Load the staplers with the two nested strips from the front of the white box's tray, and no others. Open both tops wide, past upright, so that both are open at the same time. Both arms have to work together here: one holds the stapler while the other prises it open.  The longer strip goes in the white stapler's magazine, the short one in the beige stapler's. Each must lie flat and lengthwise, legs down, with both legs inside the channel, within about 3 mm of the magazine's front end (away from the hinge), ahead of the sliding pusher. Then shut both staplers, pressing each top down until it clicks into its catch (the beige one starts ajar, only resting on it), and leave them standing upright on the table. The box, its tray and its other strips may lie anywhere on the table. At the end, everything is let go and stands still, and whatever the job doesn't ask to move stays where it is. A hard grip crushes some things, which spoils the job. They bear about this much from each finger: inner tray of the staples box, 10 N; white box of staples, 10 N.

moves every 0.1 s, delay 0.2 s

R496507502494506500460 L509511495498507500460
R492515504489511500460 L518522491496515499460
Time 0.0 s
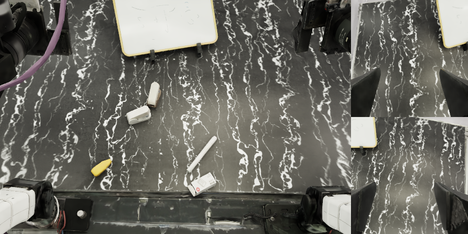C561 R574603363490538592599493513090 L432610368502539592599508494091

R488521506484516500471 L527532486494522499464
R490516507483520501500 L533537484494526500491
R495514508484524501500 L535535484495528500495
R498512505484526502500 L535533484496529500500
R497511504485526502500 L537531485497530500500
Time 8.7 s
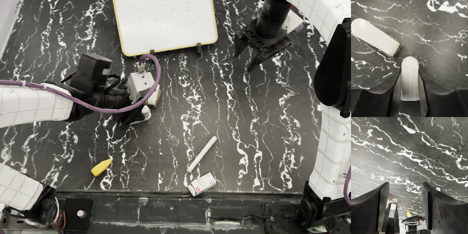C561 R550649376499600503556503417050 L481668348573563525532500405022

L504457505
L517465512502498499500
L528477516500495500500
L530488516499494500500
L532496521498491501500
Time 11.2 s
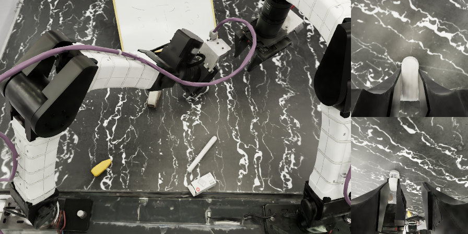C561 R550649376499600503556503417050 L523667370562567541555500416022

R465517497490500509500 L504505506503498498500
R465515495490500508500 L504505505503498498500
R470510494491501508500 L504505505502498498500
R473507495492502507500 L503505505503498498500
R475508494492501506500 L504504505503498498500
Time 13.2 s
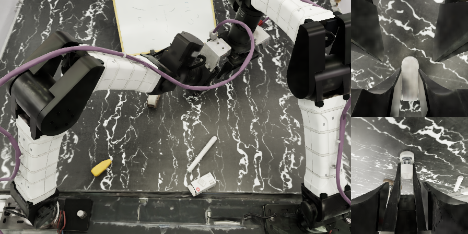C561 R530658375481597488556501417050 L525668372564562545556501417022

L498504498
L498504498
L498504498
L498504498
L498504498
L498503498
L498504498
L498504498
L498503498
L498503498
L498503498
L498503498
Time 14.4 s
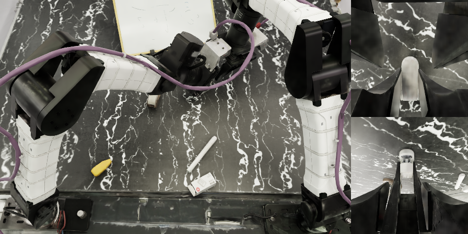C561 R529659375480597486556500417050 L525668372564562545556501417022

L498503498
L498503498
L498503498
L498503498
L498503498
R499510500501502500500 L498503498
R498519500501504501500 L498503498
R498518501501504501500 L498503498
R496514507504503502500 L498503498
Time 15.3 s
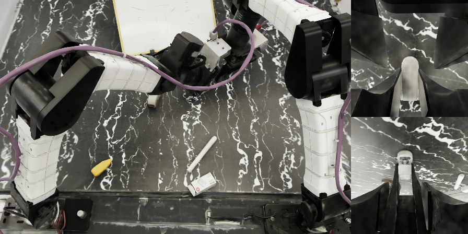C561 R530660374480597485556498417050 L525668372564562545556501417022

R493509511506502503500 L498503498
R494511508505502503500 L498503498
R495507507504501502500 L498503498
R495505507504501502500 L498503498
R495503508504501502500 L498503498
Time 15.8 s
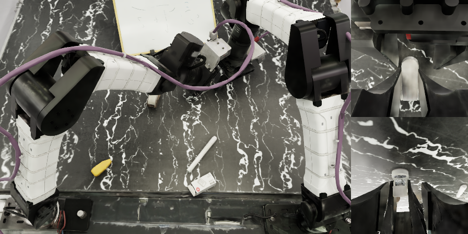C561 R530669372480597483553496415050 L525668372564562545556501417022

R495506506503501502500 L498503499
R496507504 L499503498
R496508504 L498503498
R496508503 L498503498
R495505504 L498503498
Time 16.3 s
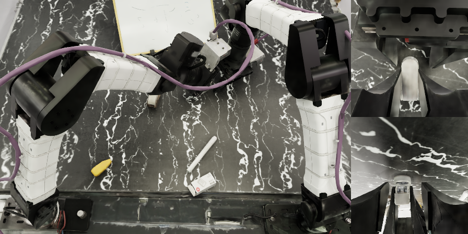C561 R530671373480597485552498415050 L525668372564562545556501417022

R495503504 L498503498
R496502504 L499503498
R496502503 L498503498
R496501502 L498503498
R496501502 L498503498
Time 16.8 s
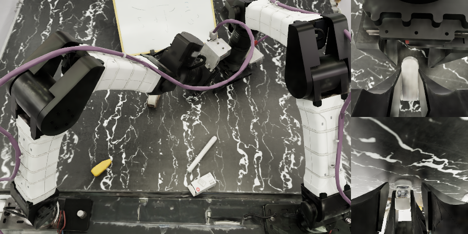C561 R529673373479597486552499415050 L525668372564562545556501417022

R497502501 L499503499
R498502500 L498503499
R499502500 L498503498
L498503498
L498503498
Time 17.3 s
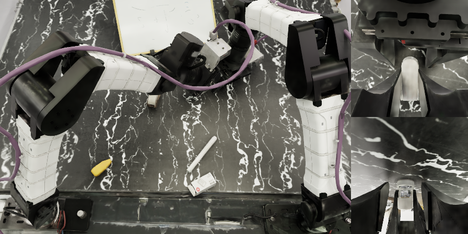C561 R529673374478597487552500414050 L525668372564562545556501417022

L498503499
L498503499
L499503498
L499503498
R500501500500500499460 L499503498
R500501500500500499460 L498503498
R500501500500500500461 L498503498
R500500499500500499474 L498503499
R501500499500500499474 L498503499
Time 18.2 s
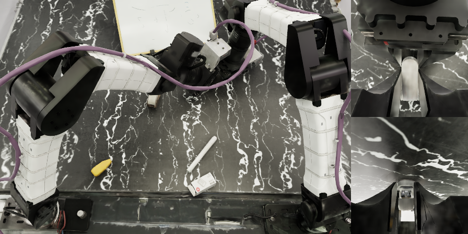C561 R528673374478597487552501414026 L525668372564562545556501417022

R500500499500500499474 L498503499
R501500499 L498503499
L498503499
R501501499 L498503499
R500502499 L498503499
R500502499 L498503499
R500503499 L498503499
R500503499 L498503499
R500503499 L498503499
R500503499 L498503499
R500503499 L498503499
R500503499 L498503499
R500503499 L498503499
R500503499 L498503499
R500503499 L498503499
R500502500 L500496500499500501508
R500502499 L502490501
R500502500 L502485501500501500500
R500502500 L502479502
R501502501 L501475501503502496500
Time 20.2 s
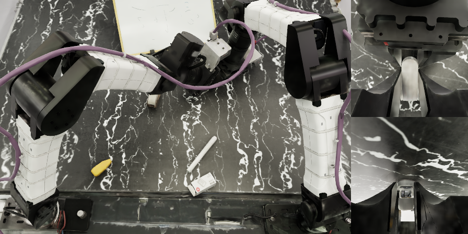C561 R528673374478597487552501415026 L525668372564563544556501417022

R502502501 L499470500505502492500
R502502501 L497466498508503489500
R503502502 L495462497509503487500
R506502505 L497459497511505485500
R509502508 L499456498512505484500
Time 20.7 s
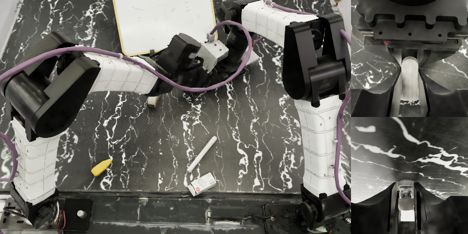C561 R526673372477596485553500415026 L522668370564563544557501418022

R512502511503501498490 L498455498513506483500
R515502513503501497490 L496456497513505483500
R517501514504501496490 L494458497513505483500
R518501515505502496490 L493462497513505483500
R520501517506502495490 L492465497512505483500
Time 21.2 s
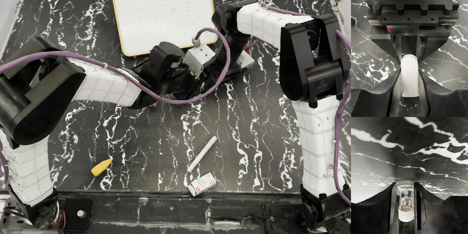C561 R523673370474595482554499416026 L518666367570553547555500417023

R522502519506502494490 L490469496512505484500
R524502520507502494490 L493471499510504487500
R525502521507502494490 L493475499509503488500
R526501522507502494490 L494478500508503489500
R526501522507502494490 L493480499508503489500
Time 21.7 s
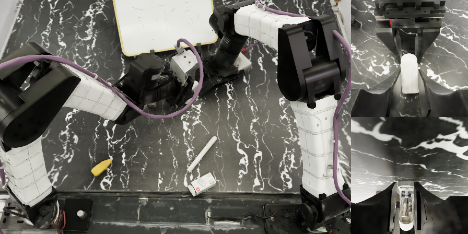C561 R521674368473594480554498416026 L514663364579538549553500415023

R526501522508502494490 L495480501507502491500
R526501522508502494490 L496484501505502492500
R526501522508501493490 L496489501504502494500
R526501521508502493490 L495491501503503495500
R526501521508502493490 L495493501503503495500
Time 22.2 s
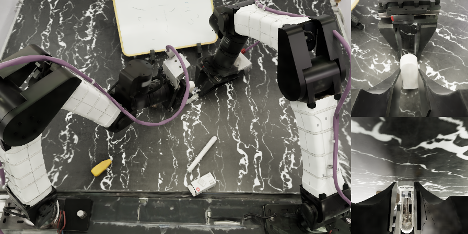C561 R521674368472594480554498416026 L512662363581530550552500415023

R526501522508502494490 L495493501503502496500
R526501522508501494490 L496493502502502497500
R526501521508501494490 L497492503502501497500
R526501521507501493490 L498492503502501497500
R526501521508501493490 L497493502
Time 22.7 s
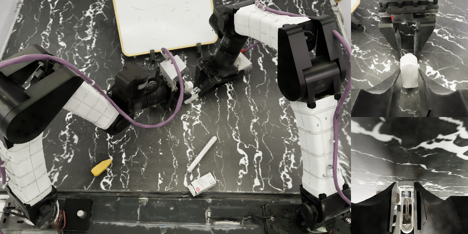C561 R520674368472594480554498416026 L511662362583527549551500414023

R526501521508501494490 L498492503
R526501521508501494490 L497493503
R526501521508501494490 L498493503
R526501521508501494490 L497494502
R526501521507501493490 L495494501
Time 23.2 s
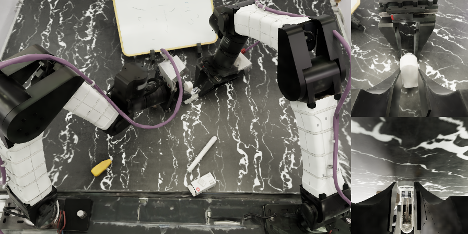C561 R520674368472594480554498416026 L511662362583526549551500414023

R526501521507501493490 L493495500
R526501521508501494490 L491495499
R526501521508501494490 L490495499
R526501521508501494490 L491495499
R526501521508501493490 L493494500
R526501521507501493490 L494494501
R526501521507501494490 L495494502
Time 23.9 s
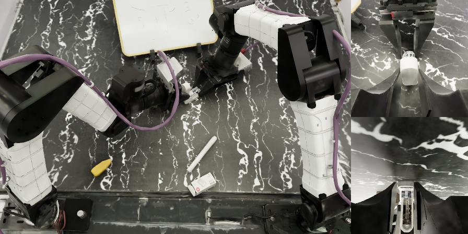C561 R520674368472594480554498416026 L510662361584525549551501414023

R526501521507501494490 L495494502
R526501521507501493490 L496494502
R526501521507501493490 L496494502
R526501521507501494490 L496494502
R526501521507501494490 L496494502
R526501521507501493490 L494495501
R526501521507501493490 L492495500
R526501521507501493490 L490496498
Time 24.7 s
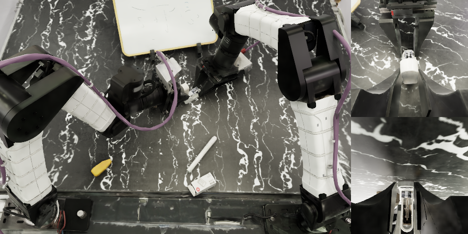C561 R521674368472594480554498416026 L510662361584524549550500413023

R526501521507501494490 L488497497
R526501521507501494490 L490497498
R526501520507501493490 L493494500
R525501520507501493490 L498490503
R524501519507501493490 L498489504
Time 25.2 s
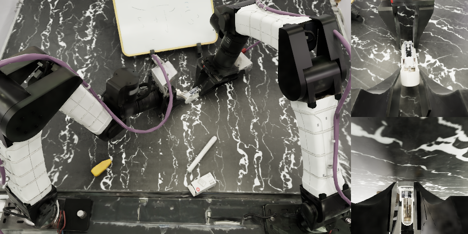C561 R521674368472594480554498416026 L507664359584526548550499413023

R524501519507501493490 L498489504
R524501519507501493490 L498489504
R524501519507501493490 L499489504
R524501519507501493490 L499489504
R524501519507501493490 L499489504502500499519
R524501519507501493490 L498489504502500499519
R522501519507501493490 L499488505502500498516
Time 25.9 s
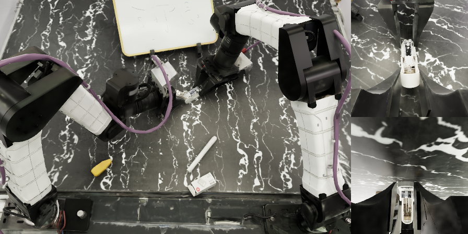C561 R521674369472594480554498416026 L507664359584526548550499413024

R512501510505500494490 L500484509504499497500
R501501502504497496490 L505476511508499495500
R499501501503497497490 L509472510509500494500
R499501501503497497490 L509474509509501494500
R499501500503497497490 L502469505508501495500
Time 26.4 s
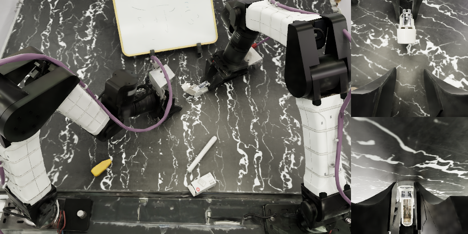C561 R528673373474595485550500413026 L504668358582533546550496414042

R498501500503497497490 L494466499506500496500
R498501500503497497490 L487464492503499499500
R498501500503497497490 L480470485499498503500
R498501500503497497490 L480485478491495511500
R498501500503497497490 L482497475485491518500
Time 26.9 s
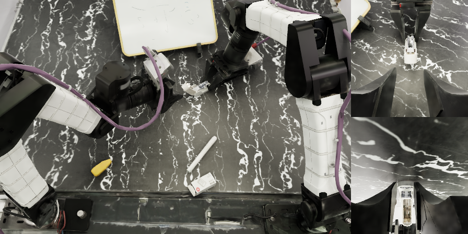C561 R528673373474595485550500413026 L504655360584522550551501414042

R498501500503497497490 L483506474480488523500
R498501500503497497490 L486507475478486525500
R498501500503497497490 L484509477476484526500
R498501500503497497490 L479512476475482527500
R498501500503497497490 L479519481479485522500
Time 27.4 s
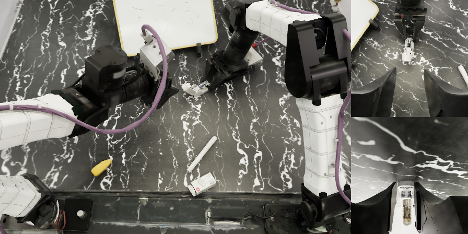C561 R528673373474595485550500414026 L500639353578531554557503418042

R498501500503497497490 L479524485484489517500
R498501500503497497490 L482527490489493512500
R498501500503497497490 L487522493492495508500
R498501500503497497490 L493514496495497505500
R498501500503497497490 L496511497496497504500
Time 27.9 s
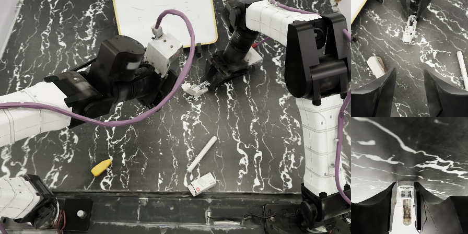C561 R528673373474595485550500414026 L496639348562555556566502425042

R498501500503497497490 L498509498497498503500
R498501500503497497490 L500507498
R498501500503497497490 L501504500
R498501500503497497490 L502503500
R498501500503497497490 L502501501
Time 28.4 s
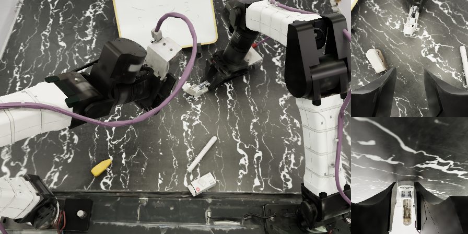C561 R528673373474595485550500414026 L495641347558559556568501427042

R499501500503497497490 L502499501
R499501500503497497490 L502498501
R498501500503497497490 L501497501
R498501500503497497490 L501497501
R498501500503497497490 L501497501
R498501500503497497490 L501497501
R498501500503497497490 L501497501
R498501500503497497490 L501498501
R498501500503497497490
R498501500503497497490
R498501500503497497490
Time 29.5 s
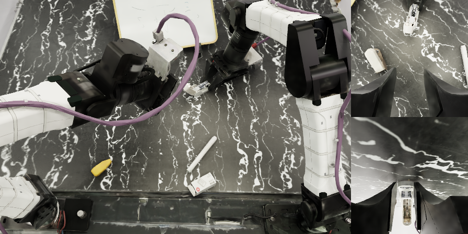C561 R528673373474595485550500414026 L495642347558560555568501427042

R498499500503497497524
R498497500503497497524
R499497501503497497523
R498497496500498498500
R499495495
R499493495499497498500
R504484499499497499500
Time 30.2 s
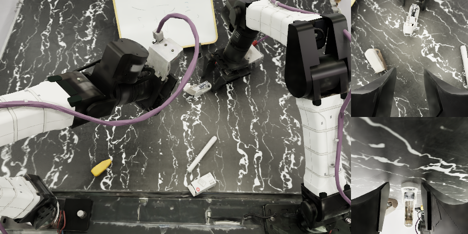C561 R529674375476596488550501414049 L495642347558560555568501427042

R509474503
R507460501498498502500
R502451495496498504500
R494458471494498504500
R487467452493498505500
